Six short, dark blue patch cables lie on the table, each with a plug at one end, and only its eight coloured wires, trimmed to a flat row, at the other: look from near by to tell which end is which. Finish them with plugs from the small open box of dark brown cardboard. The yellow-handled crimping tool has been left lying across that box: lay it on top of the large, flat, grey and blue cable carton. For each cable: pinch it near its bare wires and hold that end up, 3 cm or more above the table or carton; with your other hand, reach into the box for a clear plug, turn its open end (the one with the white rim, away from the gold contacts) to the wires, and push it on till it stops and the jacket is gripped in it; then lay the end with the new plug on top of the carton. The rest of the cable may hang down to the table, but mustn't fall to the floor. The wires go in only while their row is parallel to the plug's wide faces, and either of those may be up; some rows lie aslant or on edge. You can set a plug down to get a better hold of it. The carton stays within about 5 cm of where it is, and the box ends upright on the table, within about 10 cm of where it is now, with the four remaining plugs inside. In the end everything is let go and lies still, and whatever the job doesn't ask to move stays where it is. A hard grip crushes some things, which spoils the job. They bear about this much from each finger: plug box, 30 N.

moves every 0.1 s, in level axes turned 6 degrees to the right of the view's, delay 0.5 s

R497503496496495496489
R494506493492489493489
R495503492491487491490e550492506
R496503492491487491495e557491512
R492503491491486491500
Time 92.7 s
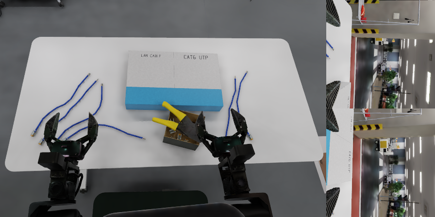C543 R545602332479505598598500521095e574581184 L432606318488500599599495512095e455583172

R493504491491487491500
R494502493492487491500e534493519
R494502493492486491500e533493524
R495503493491486491500
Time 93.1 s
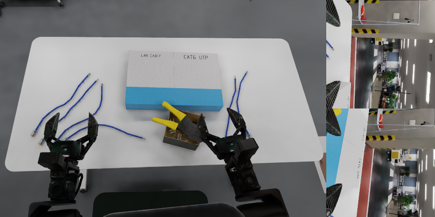C543 R542605329465521591592494538084e585579186 L432606318488500599599495512095e455583172

R495502493491487491500
R495501494492487491500
R494502494492487492500
R494503494492487492500
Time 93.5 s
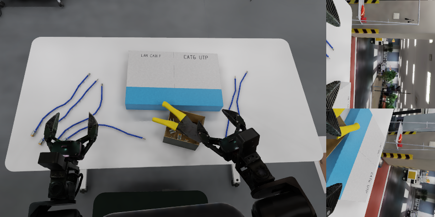C543 R539608325452539578582489556084e599577193 L432606318488500599599495512095e455583172

R493503493491487491500
R493503493491487491500
R493502494492486491500
R494505494492487492500
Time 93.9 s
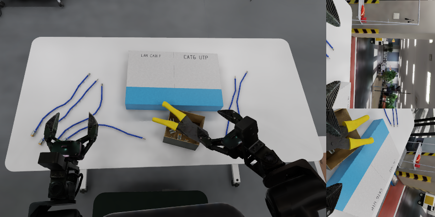C543 R537611321444555562569489572084e609574206 L432606318488500599599495512095e455583172

R496504495493489493500
R497503495494492494500
R497503496495493495500
R496503495495493496500
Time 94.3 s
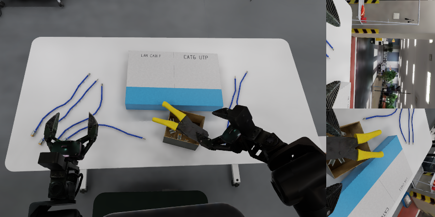C543 R535613317442569542553493584084e616571222 L432606318488500599599495512095e455583172

R497504495495493495500
R497504496496494495500
R498502499498496497500
hold
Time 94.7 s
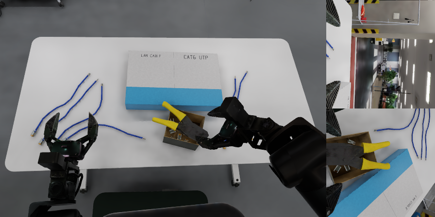C543 R533615314444578528541497591084e619567235 L432606318488500599599495512095e455583172

hold
hold
hold
R497511500
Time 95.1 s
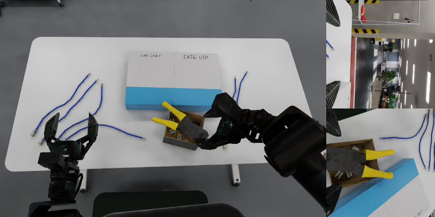C543 R532616313446582519534500594084e619564242 L432606318488500599599495512095e455583172

R493521501500498500500
R492526499
R494523500
R494520500
R495520500
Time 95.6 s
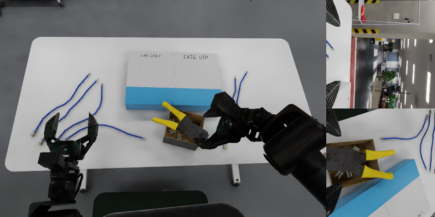C543 R532617313446582520533499594084e618564243 L432606318488500599599495512095e455583172

R497512499500499500460
R499505499500499500460
R500501500500500500460
R501502500499501500460
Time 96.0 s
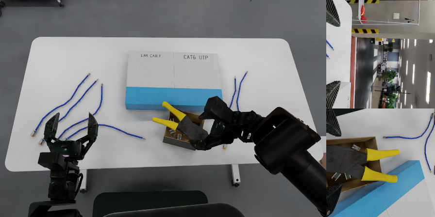C543 R529626314446582519532499595084e617566243 L432606318488500599599495512095e455583172

R502503499499501500460
R501503499499501500460
R501503499499500500460
R501502499
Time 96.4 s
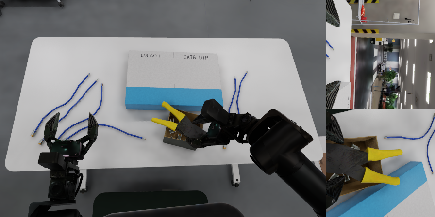C543 R528628314445582518530499595059e616567242 L432606318488500599599495512095e455583172

R501502499
R501490500500501499490
R501477500
R496477506501503501490
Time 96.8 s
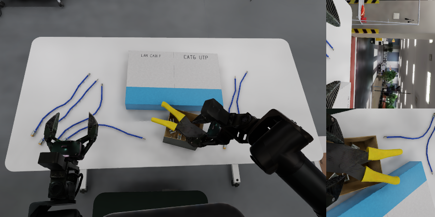C543 R528628314445582518531500595059e616567242 L432606318488500599599495512095e455583172

R494485511501505501490
R493492509501505501490
R492491508501504501490
R493492508501504501490
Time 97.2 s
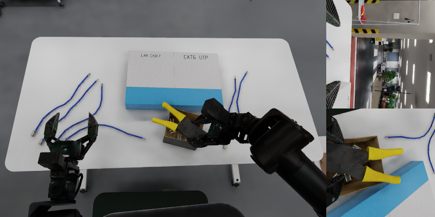C543 R529626313447583517532501595058e615567243 L432606318488500599599495512095e455583172

R493492509501504502490
R494492508501504502490
R496494505
R496495503
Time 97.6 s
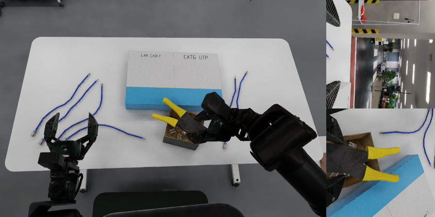C543 R528623316448583521539500592058e613569245 L432606318488500599599495512095e455583172

R497496501
R498496501
R498496501
R498496502
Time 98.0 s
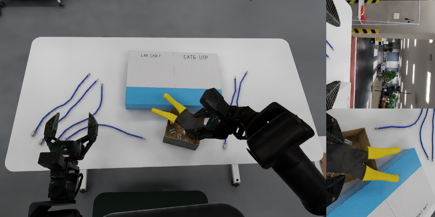C543 R527622319449582524544501590058e610571246 L432606318488500599599495512095e455583172

R498497501
R498498501
hold
hold
hold
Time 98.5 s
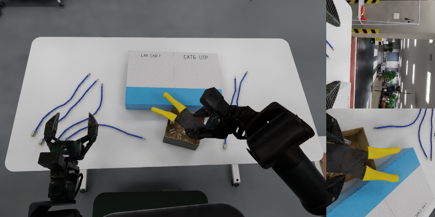C543 R526621319449582525544500590058e610571246 L432606318488500599599495512095e455583172

hold
R495500511500508500490 L502510511492499499460
R491501522500515500490 L505520521483499498460
R486500526500518501490 L508516527482499498460e478509520
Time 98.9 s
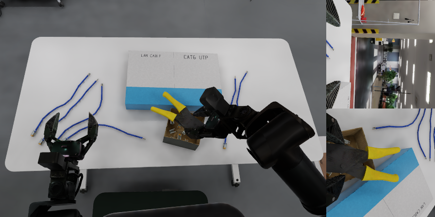C543 R526621319448582525543500590058e608572246 L432606318488500599599495512095e455584172

R487500527500518500490 L508514528483499498460e471511528
R486500526500518501490 L510515529483500499460
R487500527499519501490 L509515529482500498467
R490500530499521500490e474499521 L508514529482499498479e486512555
R488499533500523500490e462505517 L507513531483499498491e485508561
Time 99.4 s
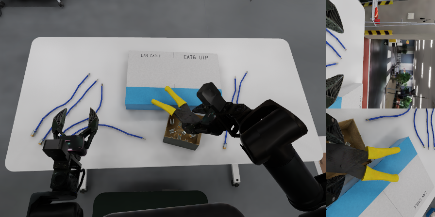C543 R524621326454582534559500581057e600576248 L433615324486521597599495515060e453586177

R485499532499522501490e452508511 L507516531482500499500
R484501528499520502490 L506517531482499498500
R485501524499518502490 L507517532483499498500
R487502521499517501490 L505518532484498498500e497486568
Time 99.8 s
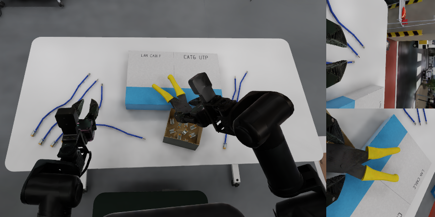C543 R520622336463582544576499565057e587580253 L436625333486548587598496518020e447590194

R490501515499511501490e483497507 L504512523489499498500e491487547
R489502516499511501490e489495509 L499504512495500500500
R493505522500515499490 L499501503
R492503514500510500490 Le488498500
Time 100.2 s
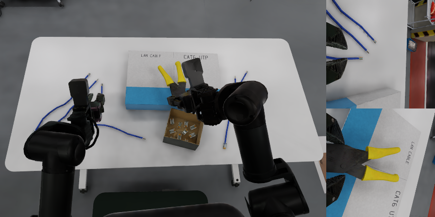C543 R515622348478582553592499540057e572581258 L439634344487570570598500519018e445591218

R491508507499506500490 Le485498499
R496513509500507500490e504496507 L497501499
R495514508500506500490e507496508
R500510503 L503500500
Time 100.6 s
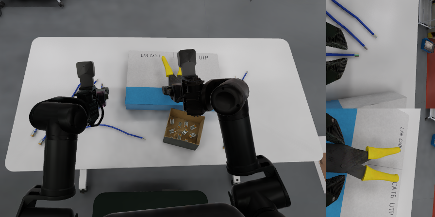C543 R512623357489582557598499520057e563581260 L439637350487577563598500520018e444588232

R501508501 Le482497499
R500509500 Le480496499
R502510500e515496507 L495501499
R501510499e518495508
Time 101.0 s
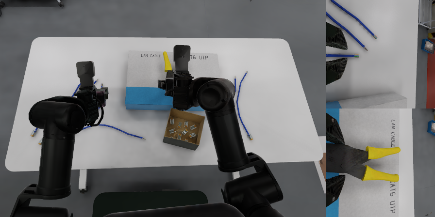C543 R509626360493582557599501511057e559580261 L439637350487577563598500520018e440587232

R504509500
R502509500 Le485497499
R501508500 Le484496500
R502505500e509496505 L497501500
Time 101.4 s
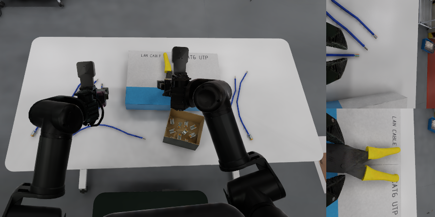C543 R508629360493582557599502510057e562579262 L439637350487577563598501520018e437586232

R502503499e508496505
R503502499
R502502499
R502502499
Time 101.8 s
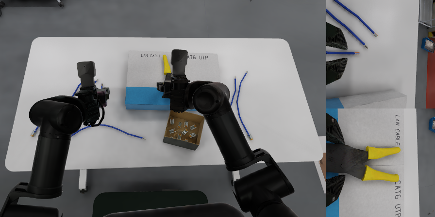C543 R509632360493582557599501510057e566578264 L439637350487577563598500520018e435586232

R502502499
R502502499
R502502499
hold
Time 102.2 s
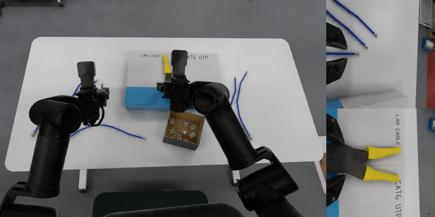C543 R509632360493582557599501510057e567578265 L440637350487577563598500520018e434586232

hold
hold
hold
L500503500
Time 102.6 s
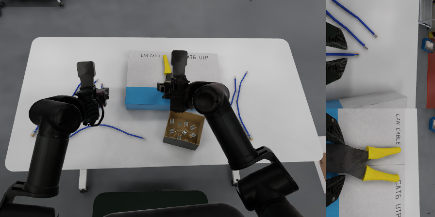C543 R509632360494582557599501510057e567577265 L440637350487577563598500520018e433585232

L500506501
L501506501
L501507500
L501507501e489497500
L500507501e487496500
L498507501500501501500
L501506501
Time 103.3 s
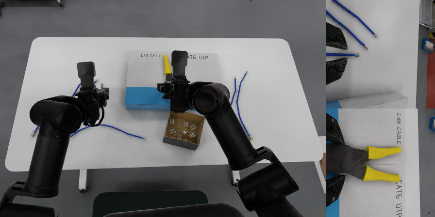C543 R509633360494582557599500510057e567578265 L440639350487577563598500520018e432585232

L501506500
L501507500
L501508501500501500500
L501506500e493497501
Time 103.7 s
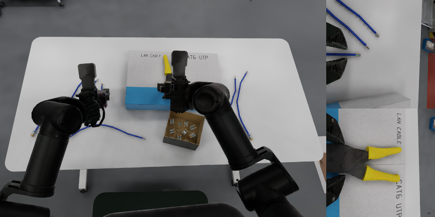C543 R509633360494582557599500510057e567578265 L440641351487577563598500520018e430584232

L500504500e493497501
L499503500
L500504500
L500505500
